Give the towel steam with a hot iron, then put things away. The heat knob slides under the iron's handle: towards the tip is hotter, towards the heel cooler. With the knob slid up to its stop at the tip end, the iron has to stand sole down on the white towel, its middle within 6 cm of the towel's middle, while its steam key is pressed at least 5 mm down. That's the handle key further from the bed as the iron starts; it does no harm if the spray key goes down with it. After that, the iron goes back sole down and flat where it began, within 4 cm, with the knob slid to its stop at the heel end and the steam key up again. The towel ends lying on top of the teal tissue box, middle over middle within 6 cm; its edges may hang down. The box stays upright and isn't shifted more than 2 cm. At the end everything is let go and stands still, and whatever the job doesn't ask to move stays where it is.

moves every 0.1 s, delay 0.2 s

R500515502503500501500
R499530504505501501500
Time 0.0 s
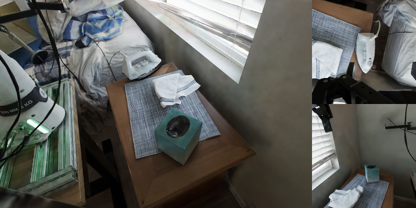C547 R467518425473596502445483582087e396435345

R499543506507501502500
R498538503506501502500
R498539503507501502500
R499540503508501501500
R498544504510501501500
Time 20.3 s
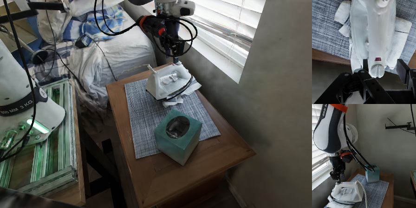C547 R508591399500600501446500584044e424449370

R525514506497499499470
R521515504496499499479
R516519504497499500488
R512520504
R510520504
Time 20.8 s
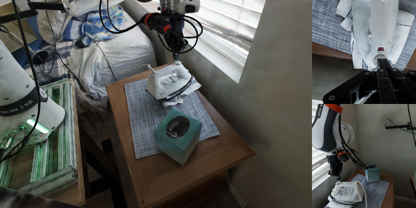C547 R512591400501600500446501584001e425451372

R510517505
R510517506
R510517506
R510519506
R510519505
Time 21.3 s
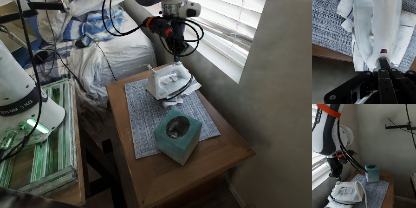C547 R513594400500600498447501585000e427453374

R511516505
R512514505499498498500
R512511506500498497500
R511511506500498497500
R511510506500498498500
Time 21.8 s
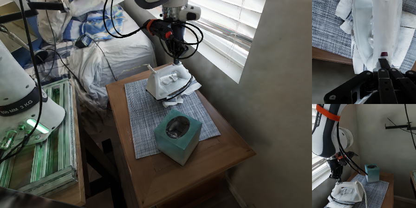C547 R512596400499600498447501585000e428454375

R510511505
R509510504
R507509503
R504508502
R501506502
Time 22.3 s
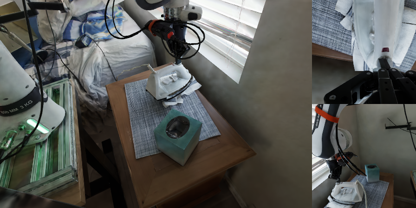C547 R515597401501600498446502584000e429455375

R499504502
R497502502
R497501501
R497500501
R497500501
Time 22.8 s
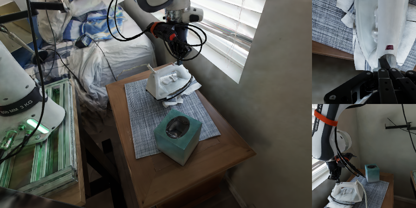C547 R516599401501600498446502584000e430457376

R497500501
R497500501
R497500501
R497500501
R497500501
R497500501
R497500501
R497493501
R496487501
R495480501
R495473501
R488475497500500500540
R482478493499500501540
R476483486498500501540
R474485482498501501540
R474487480498501500540
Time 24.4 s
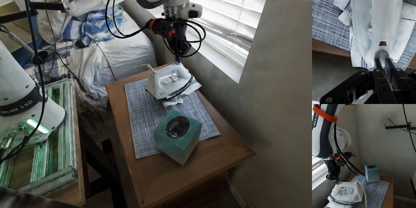C547 R515596403502600499445501583016e429455375

R476489480499501499540
R482496483499501498532
R488501486499502498523
R493503489499501499515
R496500493500501499506
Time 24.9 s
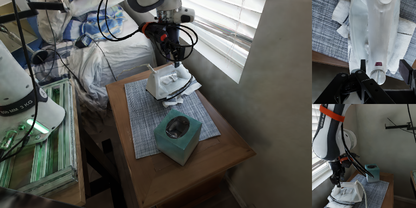C547 R508598400500600498445502583059e427453374

R499502494
R500503494
R501503493
R502503493
R503503493
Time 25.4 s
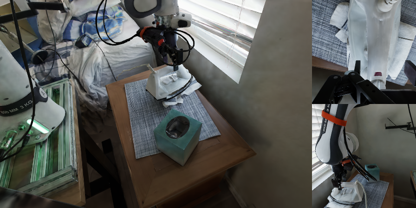C547 R506601399500600498445502583070e428454375

R503503494
R503500494
R504497495
R505494495
R505493495
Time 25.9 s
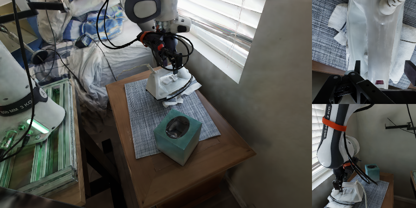C547 R505605399500600498445502584070e429456376

R505492495
R505492495
R504492496
R502493497
R501493499
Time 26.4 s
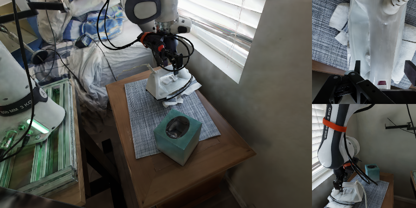C547 R506605398501600498445502584070e430456376

R500494499
R498496499
R497498498
R496499498
R496500498
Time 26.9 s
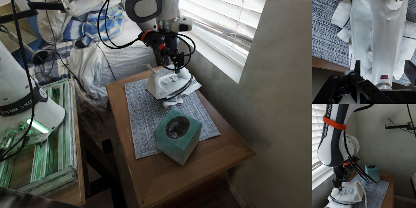C547 R507604398502600499446502584070e429455375

R496500498
R496500498
R497500499
hold
hold
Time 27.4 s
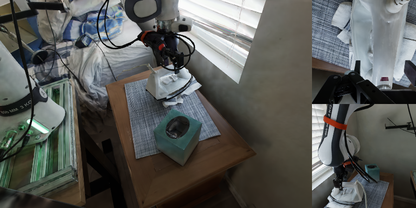C547 R507604397501600498446502584070e429455375

hold
R500500500500501500460
R501500500500501500460
R501500500500501500460
R501500501500501500460
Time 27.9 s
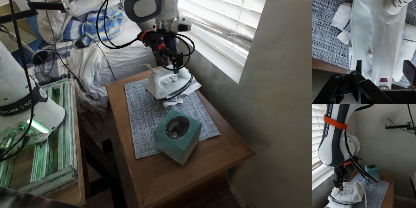C547 R506604397501600498445502584062e429455375

R500500501500501500460
R500500501500501500461
R500500501500501500466
R500500501500501500466
R500500501500500500466
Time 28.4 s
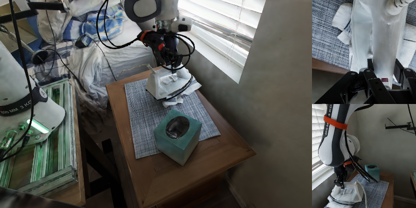C547 R506604397501600498445502584035e429455375

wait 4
R500481501
R500462501
R492456512
R484455523
R480460528
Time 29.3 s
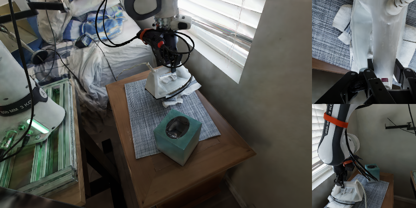C547 R506601397500600496445503584035e427454374

R474471532
R472480533
R472486534
R481488526
R481488528
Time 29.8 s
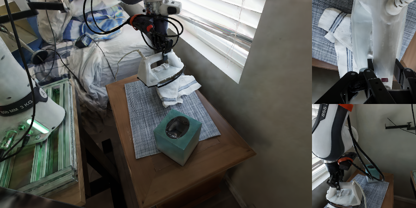C547 R497593408500600496445503584035e420448372

R481488530
R477487535
R482487530
R480487532
R479487533502500499490
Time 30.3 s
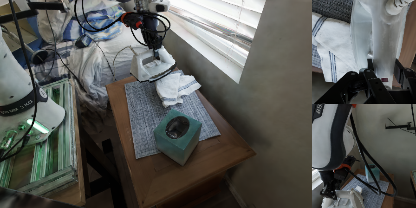C547 R487593419500600495446504584035e416448375

R476486537
R482486531
R481488533
R482490535
R480492540
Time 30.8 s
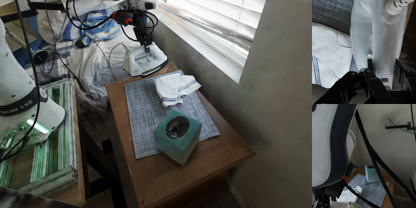C547 R477593429501600495446504584035e412448377

R486492533
R493507526
R501520518
R506522514
R510525513
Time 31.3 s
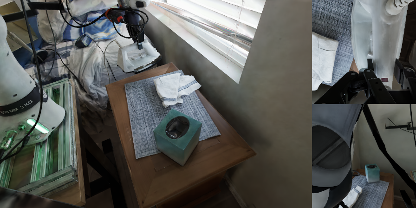C547 R468594438500600496445504584035e410449379

R511524514
R512521515503500500490
R512517515504500500490
R512513515504499500490
R511508515504499500490
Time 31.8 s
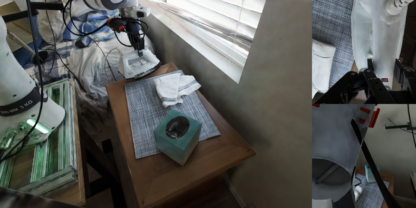C547 R467604438500600493446506584035e411453385

R510506514504499500490
R510505513505499500490
R510506513505499500490
R510508512504498500490
R510508512504498500490
